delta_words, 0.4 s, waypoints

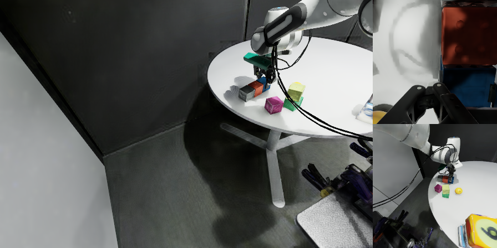R 331 584 836, 0 100 0, -53 0 85, 49. Camera 614, -8 70 71, 99 11 0

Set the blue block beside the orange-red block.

R left 1 up 1 tipaway 0 open 27
